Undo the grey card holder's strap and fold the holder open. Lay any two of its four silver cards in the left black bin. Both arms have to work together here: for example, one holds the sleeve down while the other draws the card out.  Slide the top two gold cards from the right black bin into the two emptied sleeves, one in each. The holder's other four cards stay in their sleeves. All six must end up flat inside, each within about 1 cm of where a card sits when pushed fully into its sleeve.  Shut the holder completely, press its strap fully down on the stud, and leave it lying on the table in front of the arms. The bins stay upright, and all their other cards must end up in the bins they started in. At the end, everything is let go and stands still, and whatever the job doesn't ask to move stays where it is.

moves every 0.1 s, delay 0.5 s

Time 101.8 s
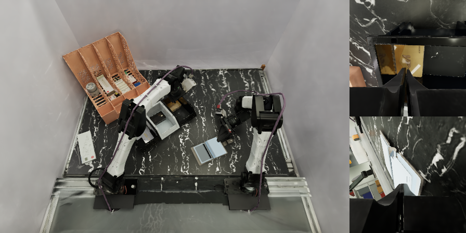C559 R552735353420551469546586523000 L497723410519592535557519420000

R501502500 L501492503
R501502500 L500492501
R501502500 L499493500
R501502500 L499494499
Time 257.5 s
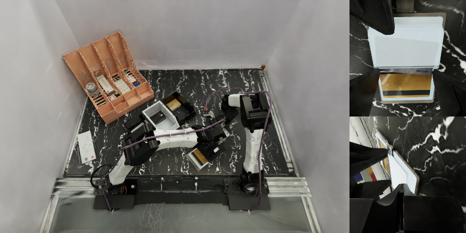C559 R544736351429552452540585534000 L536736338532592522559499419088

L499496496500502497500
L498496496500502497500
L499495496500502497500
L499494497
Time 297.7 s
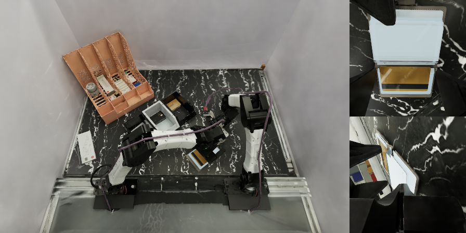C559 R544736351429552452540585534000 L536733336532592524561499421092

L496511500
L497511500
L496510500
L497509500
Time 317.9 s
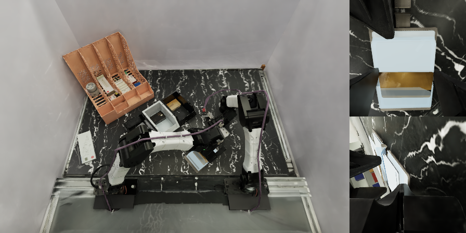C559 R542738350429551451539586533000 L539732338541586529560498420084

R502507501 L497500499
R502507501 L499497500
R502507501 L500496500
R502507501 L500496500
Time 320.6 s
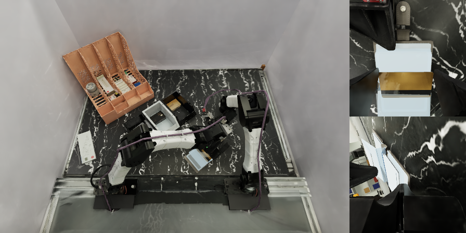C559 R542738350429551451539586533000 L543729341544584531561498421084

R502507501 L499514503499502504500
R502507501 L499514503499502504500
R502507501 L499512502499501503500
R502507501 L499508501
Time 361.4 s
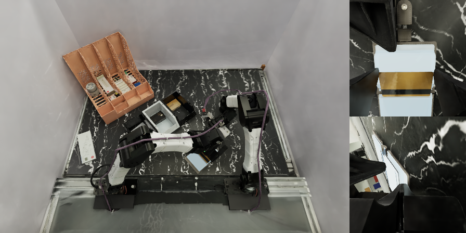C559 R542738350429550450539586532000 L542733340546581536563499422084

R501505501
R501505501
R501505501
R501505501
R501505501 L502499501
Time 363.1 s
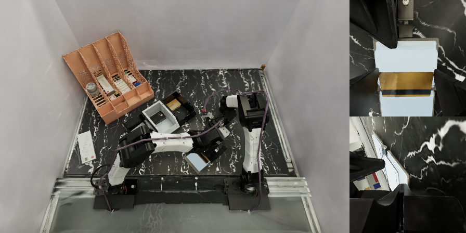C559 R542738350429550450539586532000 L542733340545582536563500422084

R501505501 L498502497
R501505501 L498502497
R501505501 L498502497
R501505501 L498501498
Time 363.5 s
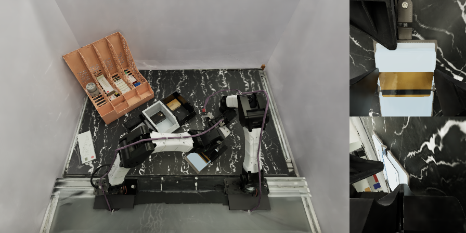C559 R542738350429550450539586532000 L542732340545582536563500422084

R501505501 L498501498
R501505501 L499501498
R501505501
R501505501
R501505501
R501505501
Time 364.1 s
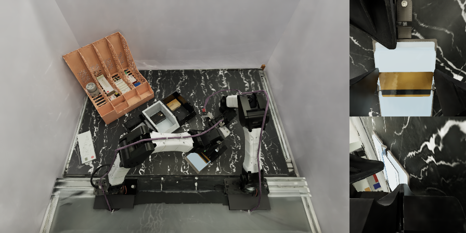C559 R542738350429550450539586532000 L542732340545582535563499422084

R501505501
R501505501
R501505501
R501505501 L500500501
R501505501
R501505501 L501500501
R501505501 L501500501
R501505501 L502500501501500499500
R501505501 L502500502
R501505501 L502500502
R501505501 L502500503
R501505501 L502500502
R501505501 L502500502
R501505501 L503500502
R501505501 L502500503
R501505501 L502500502
R501505501 L502500502
R501505501 L502500502
R501505501 L502500502
R501505501
R501505501
R501505501
R501505501 L499502500
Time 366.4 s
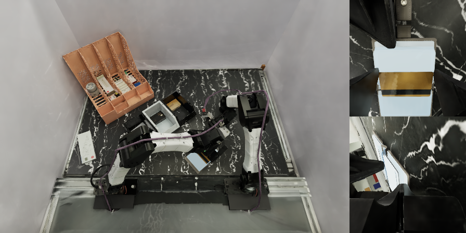C559 R542738350429550450539586532000 L542732340545582535563499422084

R501505501 L499502500
R501505501 L499502500
R501505501
R501505501 L499502500
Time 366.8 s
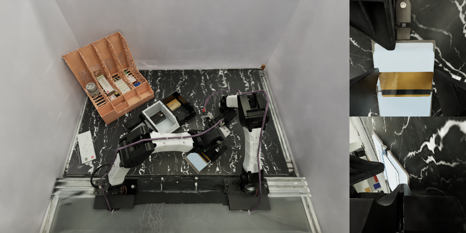C559 R542738350429550450539586532000 L543732340546581535563498422084

R501505501
R501505501 L499502501
R501505501 L499502501501500500500
R501505501 L499502501
R501505501 L499502501
R501505501 L497503501
R501505501 L496504501
R501505501 L496504501
R501505501 L497502501
R501505501 L498500502
R501505501
R501505501
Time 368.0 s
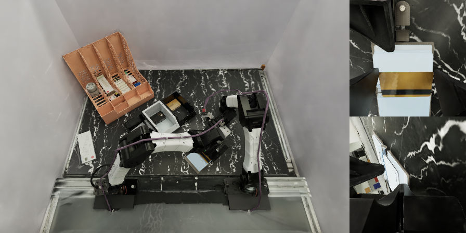C559 R542738350429550450539586532000 L543732340547581535563498422084

R501505501
R501505501
R501505501
R501505501
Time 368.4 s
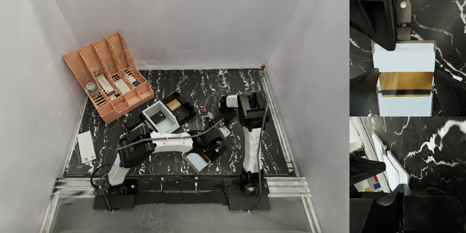C559 R542738350429550450539586532000 L542733340546581536563499422084

R501505501
R501505501
R501505501
R501505501
R501505501
R501505501
R501505501 L501500500
R501505501
R501505501
R501505501 L502500500
R501505501 L503499501501500499500
R501505501 L503499501
R501505501 L503499501
R501505501 L504499501
R501505501 L504499501
R501505501 L504499501
R501505501 L504499501
R501505501 L504499501
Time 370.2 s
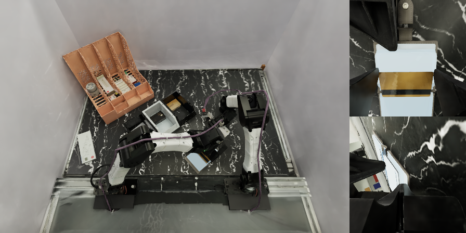C559 R542738350429550450539586532000 L542733341546581536563499422084

R501505501 L503500500
R501505501 L503500500
R501505501 L502500500
R501505501
R501505501 L502499500
R501505501 L502499500
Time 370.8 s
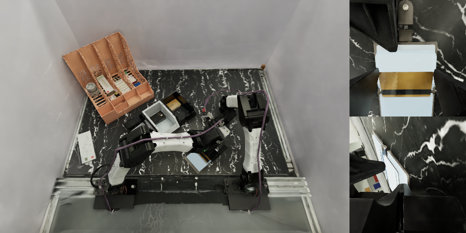C559 R542738350429550450539586532000 L543732341546581537563499422084

R501505501
R501505501
R501505501
R501505501
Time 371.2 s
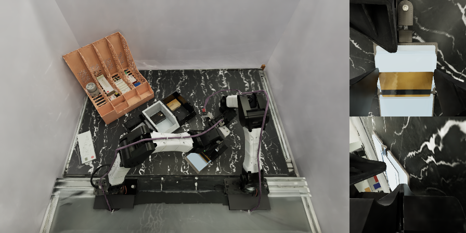C559 R542738350429550450539586532000 L543733341546581537563499422084

R501505501
R501505501 L500498499
R501505501 L499497499
R501505501 L498497498
R501505501 L497498498
R501505501 L496498497
R501505501 L495499497
R501505501 L494500497
R501505501 L494501497
R501505501 L493501496
R501505501 L492502496
R501505501 L490502495
R501505501 L489502494
R501505501 L489501494
R501505501 L489501494
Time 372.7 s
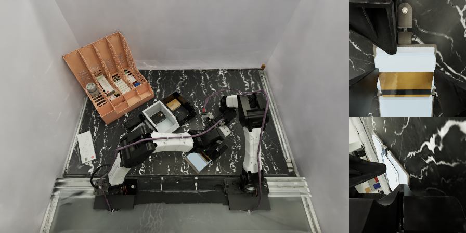C559 R542738350429550450539586532000 L543732341547580537563499422084

R501505501 L489501494
R501505501 L489501494
R501505501 L489501494
R501505501 L491501494
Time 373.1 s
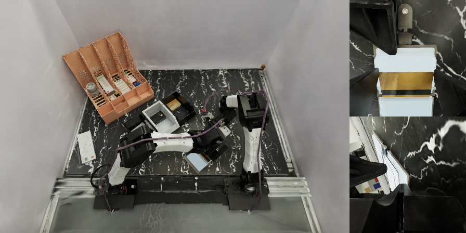C559 R542738350429550450539586532000 L544732341548580538563499422084

R501505501 L495498496
R501505501 L498497498
R501505501 L499497499
R501505501 L499497499
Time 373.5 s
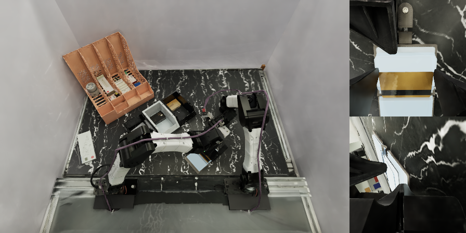C559 R542738350429550450539586532000 L542733341547580537563499422084

R501505501 L500497499
R501505501 L500498499
R501505501
R501505501
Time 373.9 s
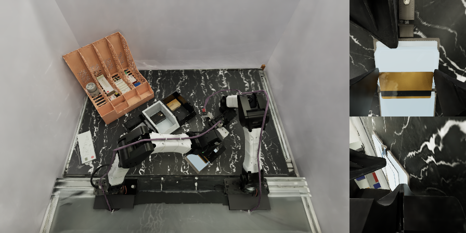C559 R542738350429550450539586532000 L541733340546581537563500422084

R501505501
R501505501
R501505501
R501505501 L502500500
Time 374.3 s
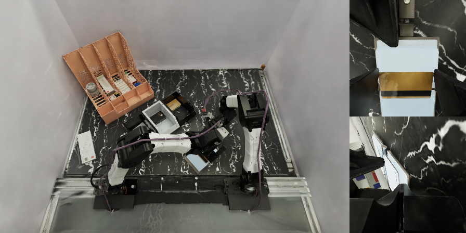C559 R542738350429550450539586532000 L541733340546581537563500422084

R501505501 L502499501
R501505501 L503499502
R501505501 L504499502
R501505501 L505498503500501499500
R501505501 L507498503
R501505501 L508498504
R501505501 L509497505
R501505501 L510497505
R501505501 L511497506
R501505501 L511498506
R501505501 L511500506
R501505501 L509503505
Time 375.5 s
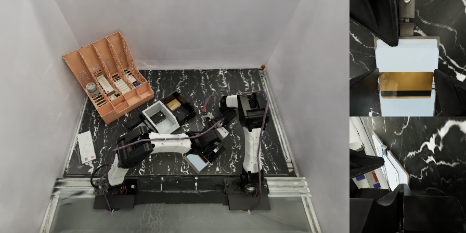C559 R542738350429550450539586532000 L540733340546581537563500422084

R501505501 L508504505
R501505501 L507506504
R501505501 L507506504
R501505501 L507507504
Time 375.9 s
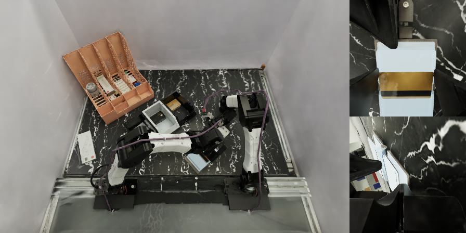C559 R542738350429550450539586532000 L542731340547580537563499422084

R501505501 L507507504
R501505501 L506507503
R501505501 L503507502
R501505501 L500504502
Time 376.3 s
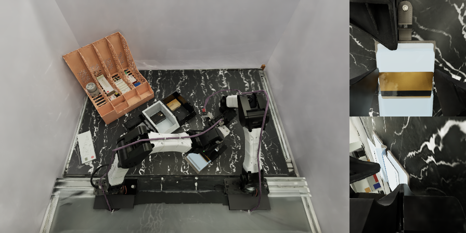C559 R542738350429550450539586532000 L542730340547580537563499422084

R501505501
R501505501 L500499502
R501505501 L500499502
R501505501 L500499502
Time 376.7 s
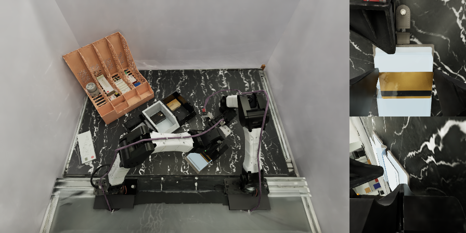C559 R542738350429550450539586532000 L544732341547580537563499422084

R501505501 L500499502
R501505501 L500499502
R501505501
R501505501
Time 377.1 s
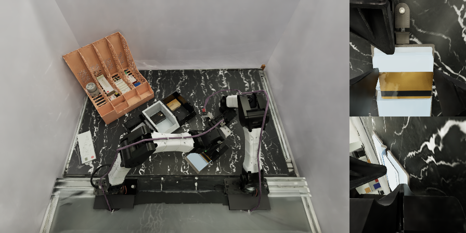C559 R542738350429550450539586532000 L544732341547581536562499422084

R501505501
R501505501
R501505502
R501505501
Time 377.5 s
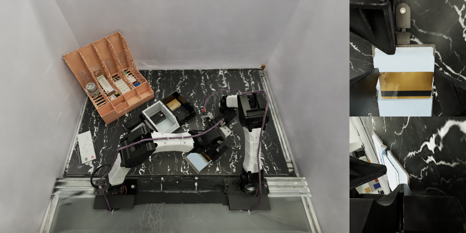C559 R542738350429550450539586532000 L544732341547581536562499422084

R501505501 L501500500
R501505501 L501501500
R501505501 L500501501
R501505501 L500502501
R501505501 L499502500
R501505501 L499503500
R501505501 L498503500
R501505501 L498503500
R501505501 L498503500
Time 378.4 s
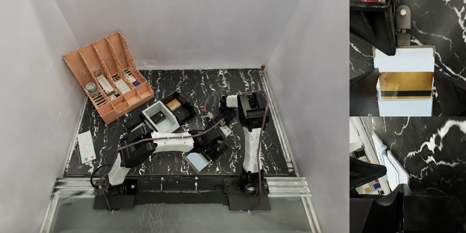C559 R542738350429550450539586532000 L544732341547580537562499422084

R501505501 L498503499
R501505501 L498503499
R501505501 L498503499
R501505501 L498503499
R501505501 L498503499
R501505501 L498503499
R501505501 L498503499
R501505501 L498503499
R501505501 L498502499
R501505501
R501505501
R501505501
R501505501 L499501500499499501500
R501505501 L498501499
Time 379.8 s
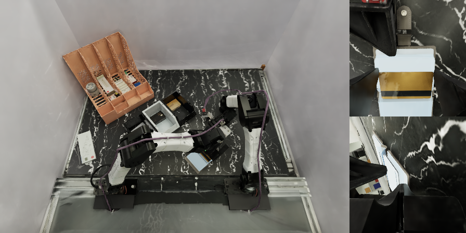C559 R542738350429550450539586532000 L544733341547580537562499422084

R501505502 L498502499
R501505501 L497502499
R501505501 L497502499499499502500
R501505501 L496503499
R501505501 L496502499
R501505501 L497502499
R501505501 L497502499
R501505501 L497501499
R501505501 L497501499
R501505501 L498501499
R501505501
R501505501
R501505501
R501505501
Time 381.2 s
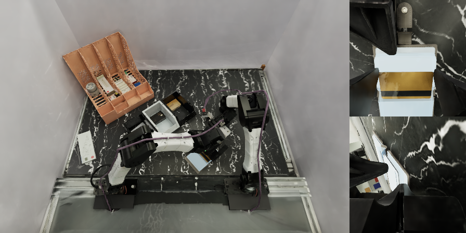C559 R542738350429550450539586532000 L543733341546581536562499422084

R501505501
R501505501
R501505501
R501505501
R501505501
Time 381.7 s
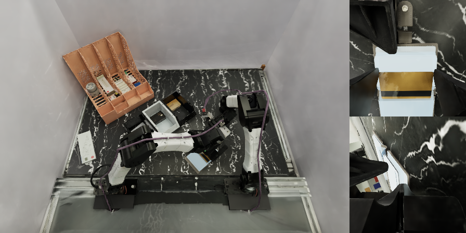C559 R542738350429550450539586532000 L543733341546581536562500422084

R501505501
R501505501
R501505501
R501505501 L501498500
R501505501 L501498500
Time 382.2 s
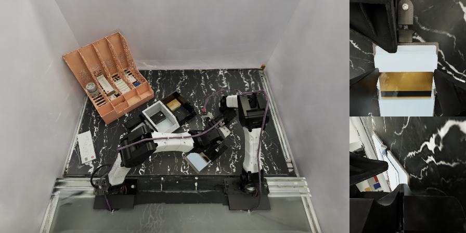C559 R542738350429550450539586532000 L543734341545581536563500422084

R501505501 L501498500
R501505502 L501498500
R501505501 L501498500
R501505501 L501498500
R501505501 L501497500
R501505501 L500497500
R501505501 L500497499
R501505501 L500497499
R501505501 L500497499
R501505501 L500497499
R501505501 L500497499
R501505501 L500497499
R501505501 L500497499
R501505501 L500497499
R501505501 L500497499
R501505501 L500497500
R501505501 L500497500
R501505501 L500497500
R501505502 L500498500
R501505501 L500498500
R501505501 L500498500
R501505501 L500498500
R501505501 L500498500
R501505502 L500498500
R501505501
R501505501
R501505501
R501505501
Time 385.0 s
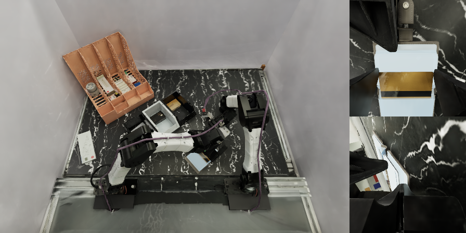C559 R542738350429550450539586532000 L542733341545582536563500422084

R501505501
R501505501
R501505501
R501505502
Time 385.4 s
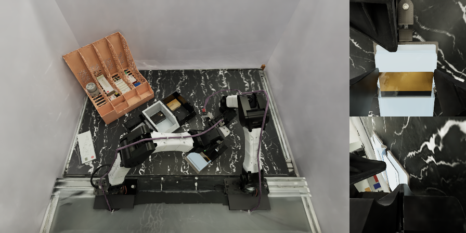C559 R542738350429550450539586532000 L542733341545581536563499422084

R501505501
R501505501
R501505501 L500500500
R501505501
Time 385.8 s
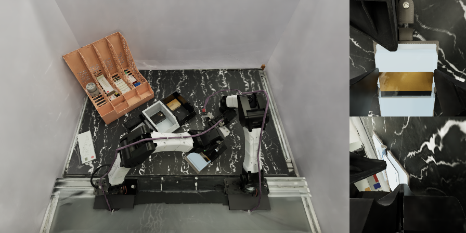C559 R542738350429550450539586532000 L542733341545582536563499422084

R501505501 L500501500
R501505501 L500500500
R501505501
R501505501 L501499500
R501505502 L501499500
R501505501
R501505501 L500500500
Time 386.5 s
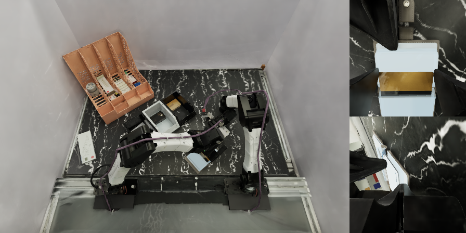C559 R542738350429550450539586532000 L542734341545582536563500422084

R501505501
R501505501 L500500500
R501505501 L500501499
R501505501 L499501499
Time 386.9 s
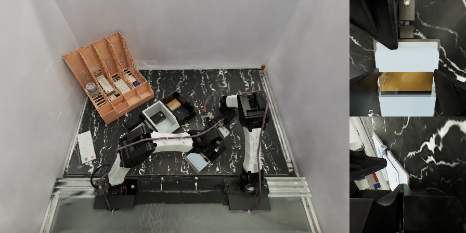C559 R542738350429550450539586532000 L541734340545582536563500422084

R501505502
R501505502
R501505501
R501505501
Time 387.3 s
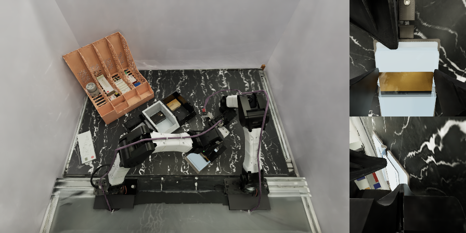C559 R542738350429550450539586532000 L541734340545582536563499422084

R501505501
R501505501
R501505501
R501505501
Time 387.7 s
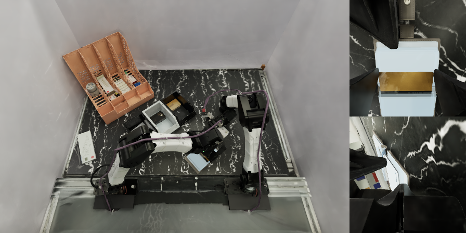C559 R542738350429550450539586532000 L541734340545581536563499422084

R501505501
R501505501
R501505502
R501505501
R501505502
R501505501
R501505501
R501505501 L502500501
R501505502 L503500502
R501505501 L505499503
R501505501 L507499504
R501505501 L508499505499500501500
R501505501 L509499506498500502500
R501505501 L508501506497500503500
R501505501 L506505505496501505500
R501505501 L504508503495501506500
R501505501 L504509503495501507500
R501505501 L502510504494500507500
R501505502 L501510504494500508500
R501505501 L499511504493500508500
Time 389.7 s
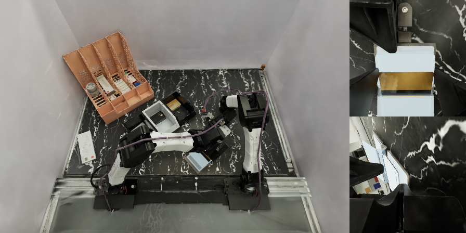C559 R542738350429550450539586532000 L543732341545581536563499422084

R501505502 L499511503493500509500
R501505502 L498510503494500507500
R501505501 L498509503495500506500
R501505502 L497508502496500504500
